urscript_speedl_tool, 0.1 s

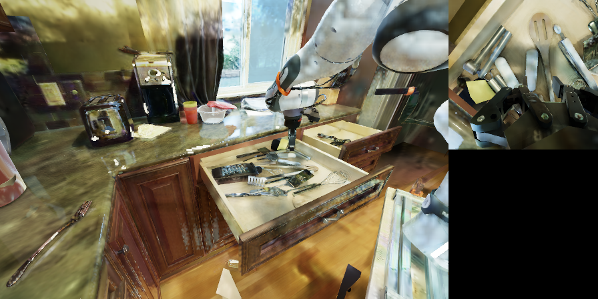R 322 390 730, 14 99 1, -33 6 -94, 47. Camera 336, -1 48 88, 100 3 0

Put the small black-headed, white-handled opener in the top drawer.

speedl(in_tool([-0.012, -0.003, 0.110, -0.02, -0.01, 0.06]), a=5)
rq_move(135)
